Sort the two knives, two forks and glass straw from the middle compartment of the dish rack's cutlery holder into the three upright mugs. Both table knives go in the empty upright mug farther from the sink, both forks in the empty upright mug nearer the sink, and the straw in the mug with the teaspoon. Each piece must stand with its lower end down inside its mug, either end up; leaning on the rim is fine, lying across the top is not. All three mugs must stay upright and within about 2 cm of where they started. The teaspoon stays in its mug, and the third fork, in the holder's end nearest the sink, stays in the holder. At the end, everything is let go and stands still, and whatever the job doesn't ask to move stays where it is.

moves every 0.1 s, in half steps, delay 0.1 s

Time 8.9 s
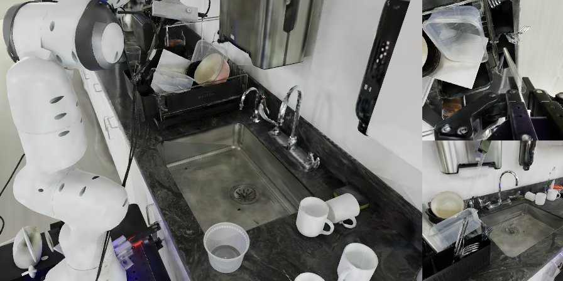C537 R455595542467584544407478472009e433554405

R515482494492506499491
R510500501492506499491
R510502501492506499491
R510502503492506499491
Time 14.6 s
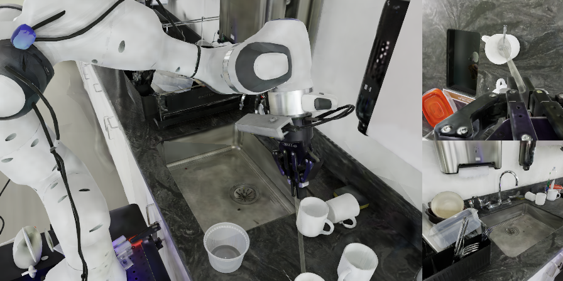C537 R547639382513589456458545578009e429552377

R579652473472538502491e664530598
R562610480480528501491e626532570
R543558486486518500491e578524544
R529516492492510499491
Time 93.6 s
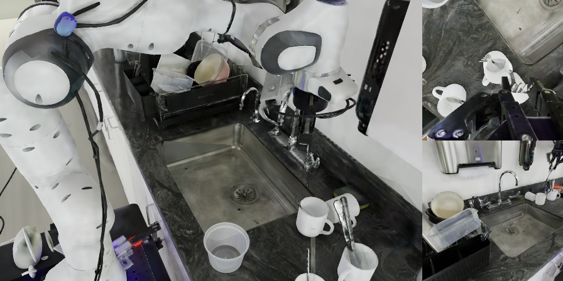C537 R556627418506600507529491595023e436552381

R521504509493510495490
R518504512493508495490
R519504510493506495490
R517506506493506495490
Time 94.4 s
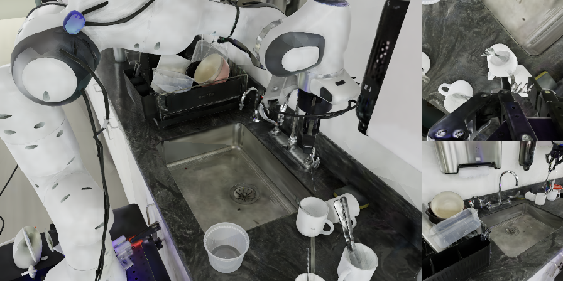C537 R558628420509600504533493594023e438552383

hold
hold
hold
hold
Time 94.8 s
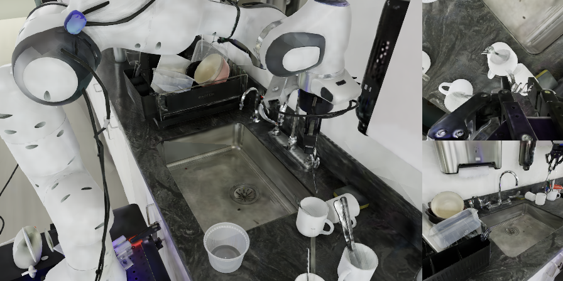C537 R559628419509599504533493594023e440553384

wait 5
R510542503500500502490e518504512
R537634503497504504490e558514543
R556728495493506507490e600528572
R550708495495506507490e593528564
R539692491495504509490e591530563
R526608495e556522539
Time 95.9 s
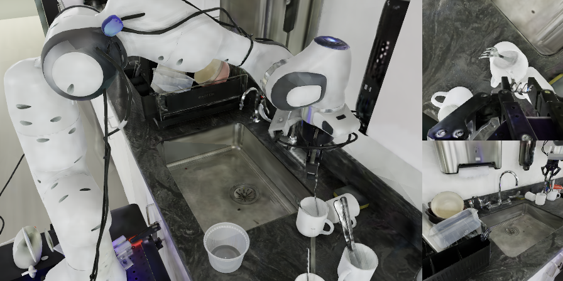C537 R565656418507600499537498593023e448555390

R514546500
R507508505
R503504504
R503504504
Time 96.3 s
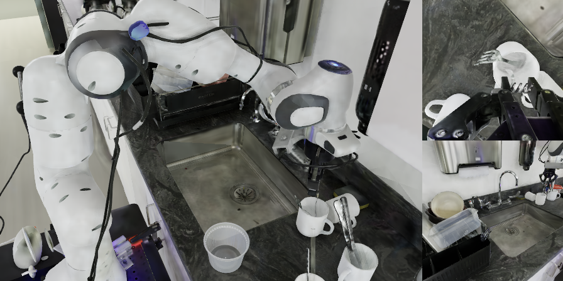C537 R567661417506600498538499593023e453557393

R501504504
R503504504
R501504504
R501504504
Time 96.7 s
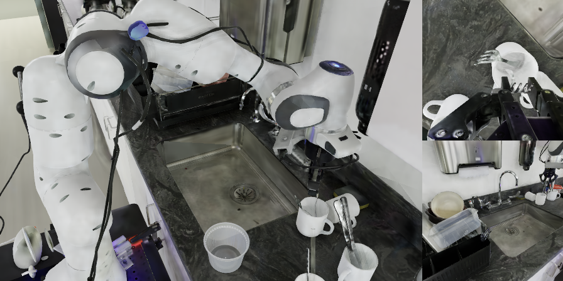C537 R567661418506600500537498593023e453557393

R500504502
hold
hold
hold
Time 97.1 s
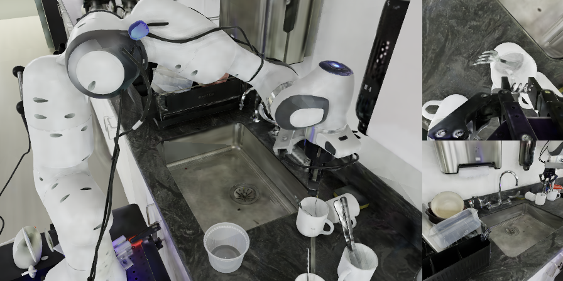C537 R567661418506600500536498593023e453557393

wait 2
R502502500500502500521
R502502500500502500521
R502502500500502500521
R500498500500500500513
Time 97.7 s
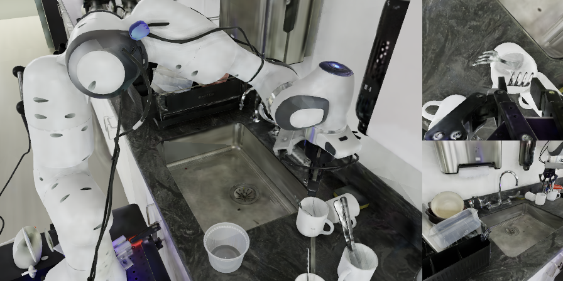C537 R567662418506600500536498593040e453557394

R498470500
R496442501
R486406500500500500540
R467378498498500502540
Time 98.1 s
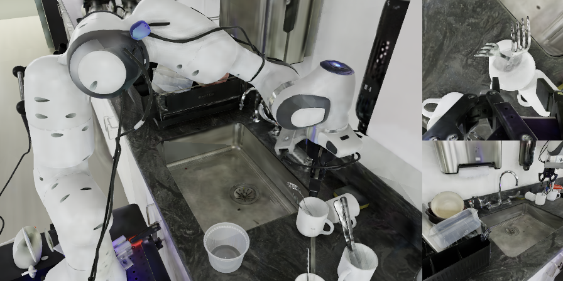C537 R568659419507600501536497593047e452556393

R443360497498502502537
R427352497496502503527
R435392494496504503519
R449432493496504503510
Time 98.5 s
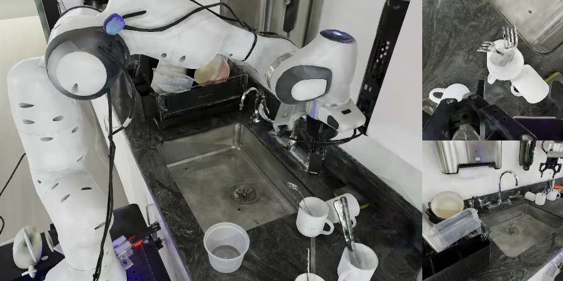C537 R563640420508600502535495594083e446554389

R464470491496504503500
R474492489495504505500
R476500489493504505500
R477498491493504505500
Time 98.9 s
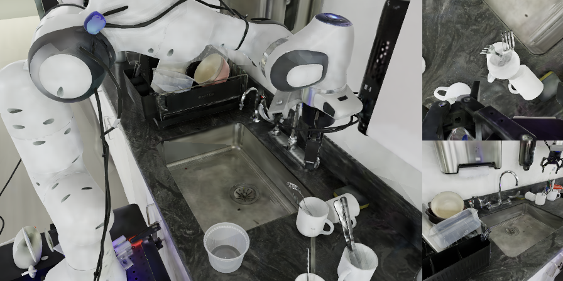C537 R561637420508600502535495593084e442553386

R481494492494504503500
R485492496
R490492497
R494494497
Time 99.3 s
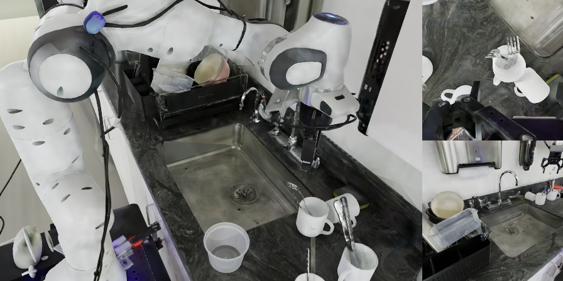C537 R559637419506600499537498593084e442553386

R496496499
R500500498
hold
hold
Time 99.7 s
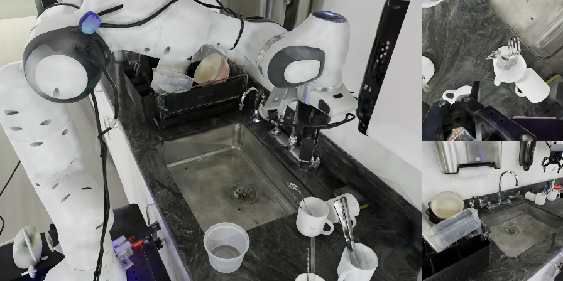C537 R559636419506600500537498593084e441553385

hold
hold
hold
hold
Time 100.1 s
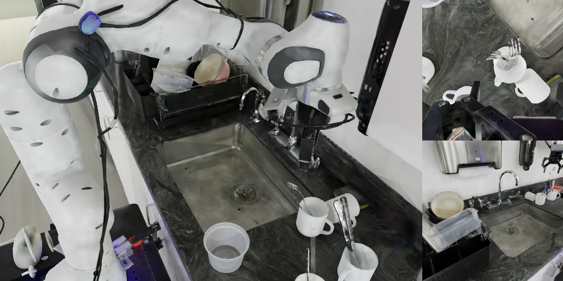C537 R558636419506600500537498593084e441553385

hold
hold
hold
hold
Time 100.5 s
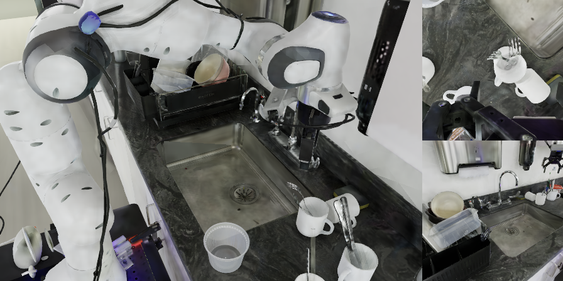C537 R559636419506600500537498593084e441553385

hold
hold
hold
hold
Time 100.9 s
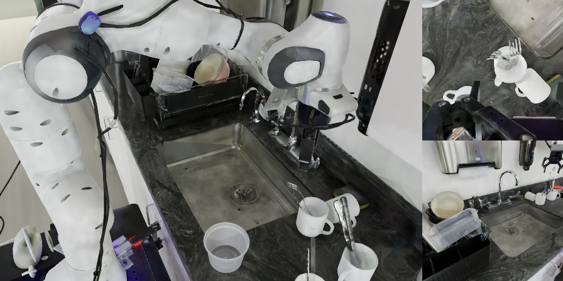C537 R559636418506600499537498593084e441553385

done
